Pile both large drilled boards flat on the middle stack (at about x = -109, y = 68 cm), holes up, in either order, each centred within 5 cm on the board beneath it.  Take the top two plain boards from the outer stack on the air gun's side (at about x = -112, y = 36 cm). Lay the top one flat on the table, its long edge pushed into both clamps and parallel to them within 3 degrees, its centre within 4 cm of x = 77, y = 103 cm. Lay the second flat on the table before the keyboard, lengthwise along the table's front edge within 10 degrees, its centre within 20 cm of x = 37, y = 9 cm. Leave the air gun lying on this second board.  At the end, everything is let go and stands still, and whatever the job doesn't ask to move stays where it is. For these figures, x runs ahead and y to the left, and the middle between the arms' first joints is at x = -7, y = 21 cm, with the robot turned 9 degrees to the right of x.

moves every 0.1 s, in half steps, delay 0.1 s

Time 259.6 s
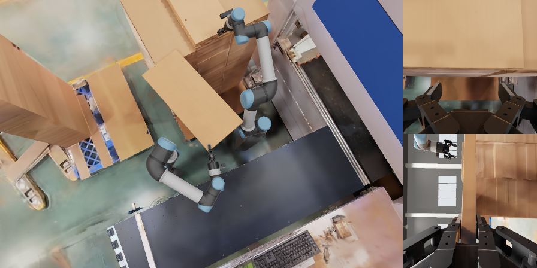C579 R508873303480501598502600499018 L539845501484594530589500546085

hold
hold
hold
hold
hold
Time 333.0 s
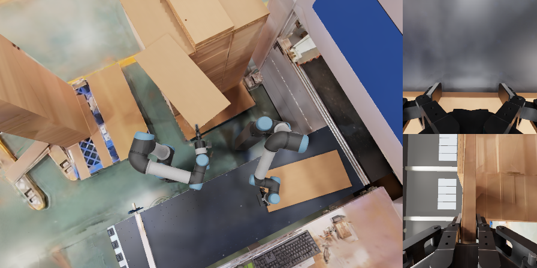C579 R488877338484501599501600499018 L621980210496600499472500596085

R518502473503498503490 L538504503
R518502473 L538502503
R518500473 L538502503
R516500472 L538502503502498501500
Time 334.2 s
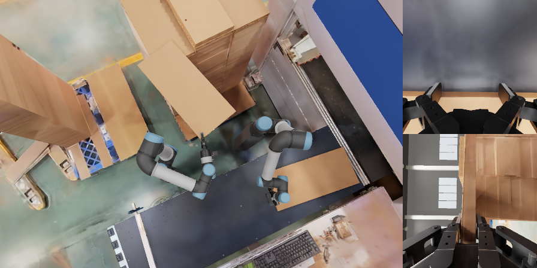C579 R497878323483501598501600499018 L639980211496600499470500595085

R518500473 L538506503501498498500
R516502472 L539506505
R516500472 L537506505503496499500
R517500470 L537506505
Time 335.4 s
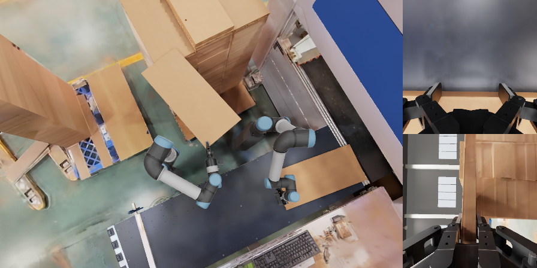C579 R506878308481501598502600499018 L657979213496600498467501595085

R516500472 L539508505
R513500473 L534506506502498501500
R510500482 L537508505
R503500493 L537508505503496499500
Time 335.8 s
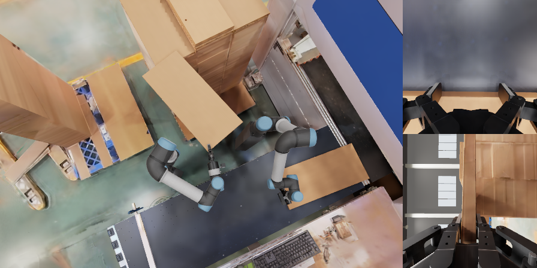C579 R509878303480502598501600499018 L663979213496600498466500594085

L539508505
L538508507
L538508507
L536508507
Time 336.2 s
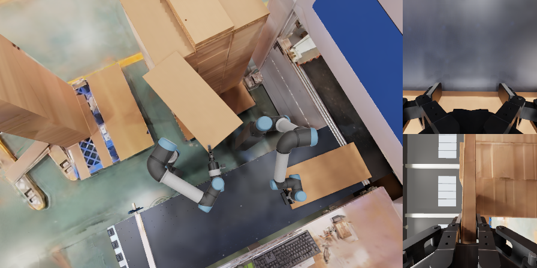C579 R509878302481501598501600499018 L669979214496600498465500594085

L537508505500498500500
L537506505
L537506505503496499500
L536506507
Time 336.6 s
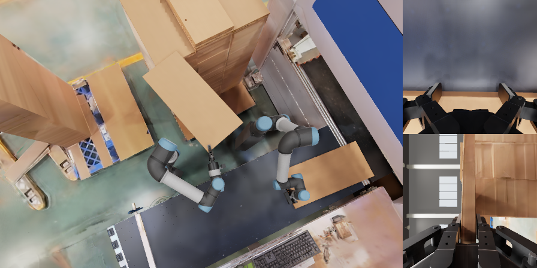C579 R509878302481500598500600500018 L674979215496600498465501594085

L536508507
L538508507
L539508505
L539508505500498500500
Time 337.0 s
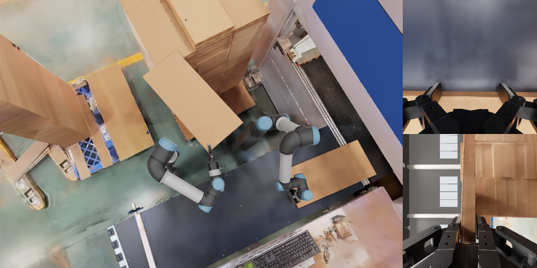C579 R509878302481500598500600500018 L680979215496600499464500593085

L536506507
L534506506
L536506507503498499500
L536508507
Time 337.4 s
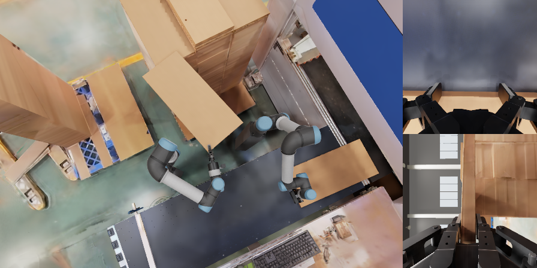C579 R509878302481500598500600500018 L685979216496600498463501593085

L538508507
L536508507503498499500
L538506507
L538506507
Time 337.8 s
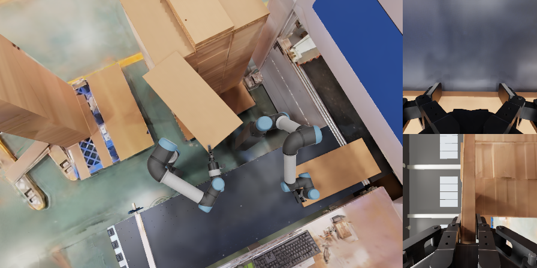C579 R509878302481500598500600500018 L691979217496600498462500593085

L538508507500498500500
L536508507
L534508508502496501500
L536506507
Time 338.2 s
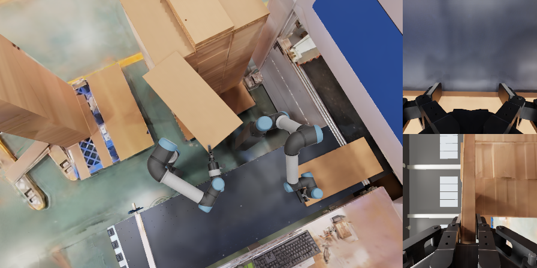C579 R509878302481500598500600500018 L698979218496600498461501592085

L538506507
L538508507
L537508509
L537508509501498498500
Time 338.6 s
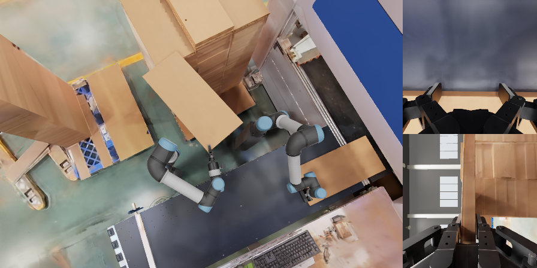C579 R509878302481500598500600500018 L704979219496600498460500592085

L537508509
L536508508
L524508506
L510498502
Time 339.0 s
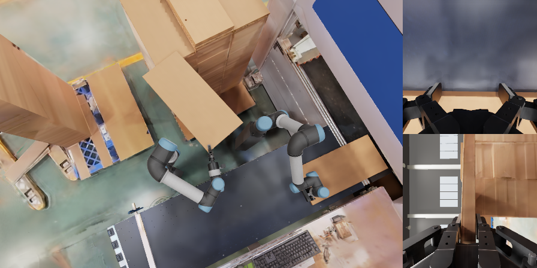C579 R509878302481500598500600500018 L709979220497600498460501592085

L500490500
L496484498
L494484498
L493484495
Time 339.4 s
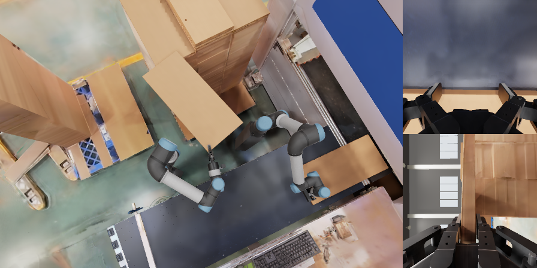C579 R509878302481500598500600500018 L710978220497600498460500592085

L493484495
L494484493
L494486493
L494488493
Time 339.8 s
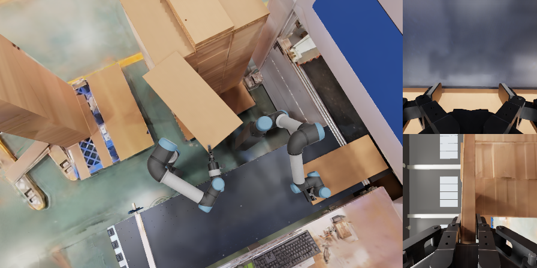C579 R509878302481500598500600500018 L709975220497600498460500591085

L493488495
L495488496
L496490494
L496492494
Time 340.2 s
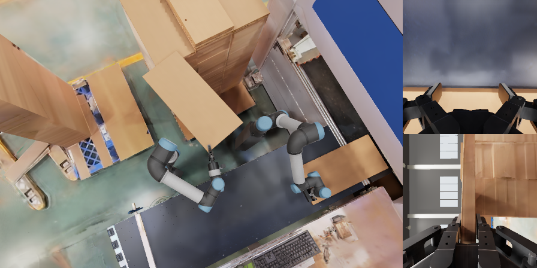C579 R509878302481500598500600500018 L708973220497600498460500591085

L494492493
L495492496
L496492494
L495492496
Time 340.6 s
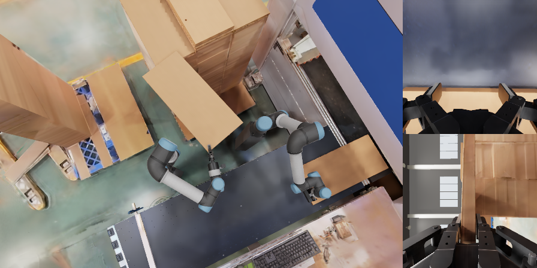C579 R509878302481500598500600500018 L708972219497600498460500591085

L495494496
L495494496
L495496496
L495494496
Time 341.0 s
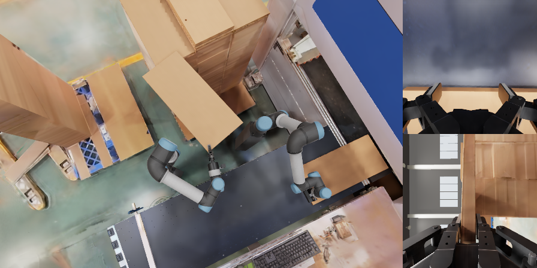C579 R509878302481500598500600500018 L708971219497600498460500591085

L495494496
L495494496
L496494494
L496494494
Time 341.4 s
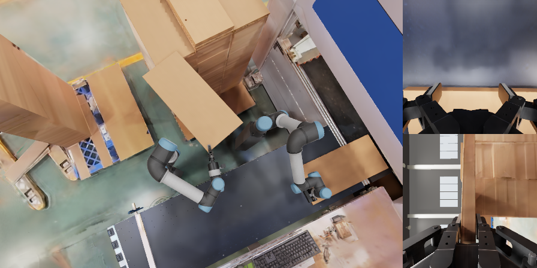C579 R509878302481500598500600500018 L707970219497600498460500591085

L496494494
L497496497
L497498497
L497500497
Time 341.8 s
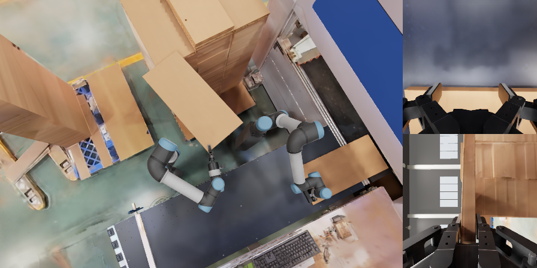C579 R509878302481500598500600500018 L707969219497600498460500591085

L497500497
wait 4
L512500507500492500500
L549500533502476501500
L598502571502452501500
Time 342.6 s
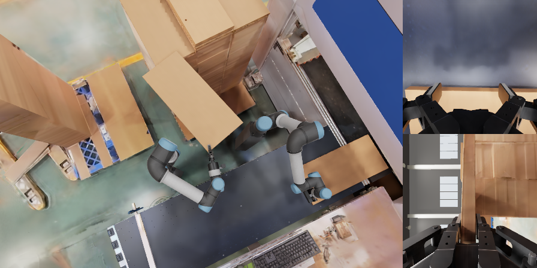C579 R509878302481500598500600500018 L708969219497600498457500590085

L644502617503430499500
L671502656503410499500
L684502692503398499500
L680502718503390499500
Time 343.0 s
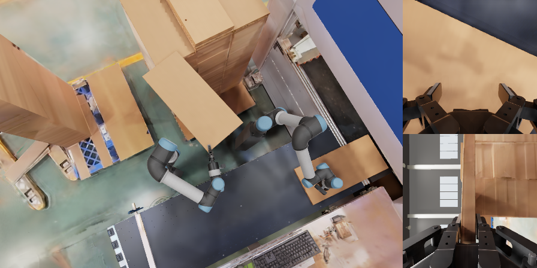C579 R509878302481500598500600500018 L734969241498600499422499562085

L664502736503390499500
L640500741503392499500
L613500732503402499500
L584500704503414499500
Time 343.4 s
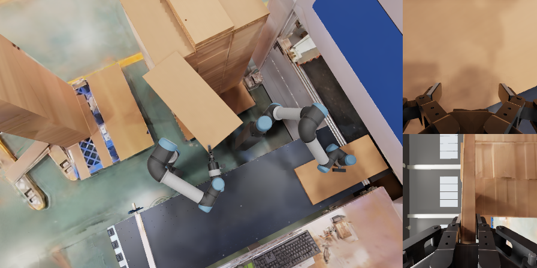C579 R509878302481500598500600500018 L762969282499600499400499498085

L556502662501434498500
L530502604500458500500
L511500550500482500500
L502500516
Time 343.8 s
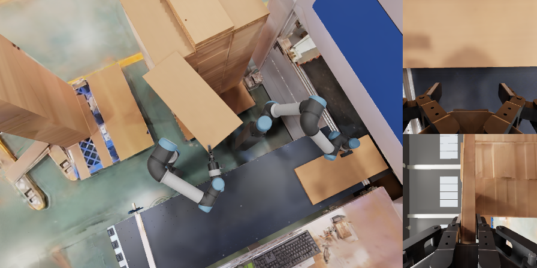C579 R509878302481500598500600500018 L772969308500600500408500461085

L500500506
L500502504
L500502504
L500502504
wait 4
L499512502
L497524501
L497534501
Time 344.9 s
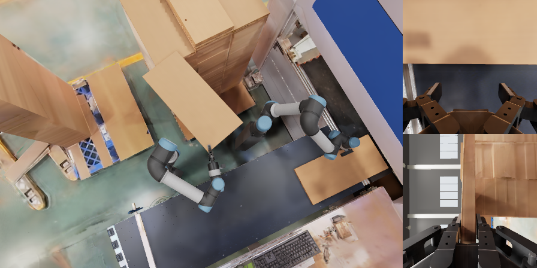C579 R509878302481500598500600500018 L772970309500600500408500460085

L496536498
L496536498
L496526498
L500524494
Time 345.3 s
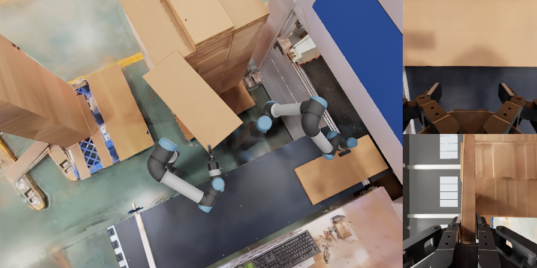C579 R509878302481500598500600500018 L772976310500600500408500460085

L503526488
L504526486
L505516483
L507508479
